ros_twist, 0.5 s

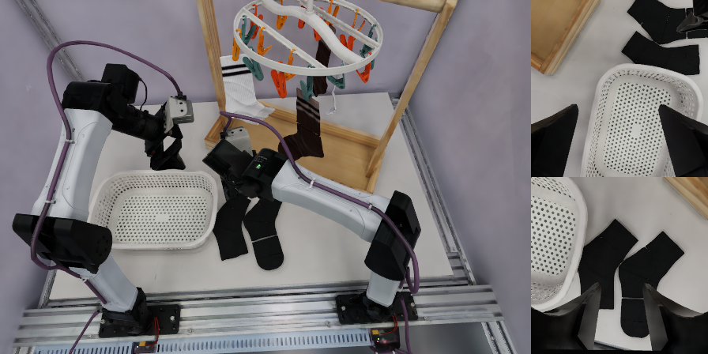R 278 26 191, 60 19 -78, 26 -96 -3, 45. L 341 166 275, 14 -68 -72, -99 -15 -5, 85. Camera -126 -29 888, 52 -1 -85, -5 -100 -2

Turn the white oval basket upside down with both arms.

right_twist: {linear: {x: 0.005, y: 0.015, z: -0.023}, angular: {x: -0.02, y: 0.06, z: -0.04}}
right_gripper: {position: 0.046}
left_twist: {linear: {x: 0.029, y: 0.088, z: -0.065}, angular: {x: 0.45, y: -0.04, z: -0.05}}
left_gripper: {position: 0.086}
